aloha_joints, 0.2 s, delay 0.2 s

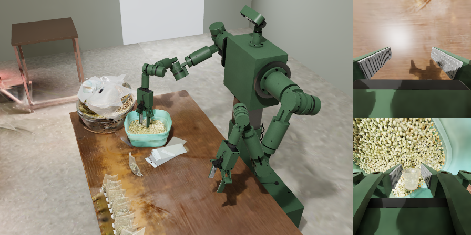R joints 158 -87 32 63 54 -99 -163, 535 -241 75, 9 5 -99, 54 -84 0, 44. L joints -110 -87 109 -138 -7 140 -23, 397 432 151, 29 0 -96, -2 -100 -1, 85. Camera 953 1475 1314, -28 -78 -56, -94 34 0
[-1.927, -1.514, 1.906, -2.409, -0.115, 2.446, -0.403, 1.00, 2.755, -1.519, 0.552, 1.096, 0.940, -1.721, -2.854, 0.52]

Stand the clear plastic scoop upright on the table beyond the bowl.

[-1.927, -1.514, 1.906, -2.409, -0.115, 2.446, -0.403, 1.00, 2.700, -1.464, 0.588, 1.382, 0.790, -1.656, -2.646, 0.49]
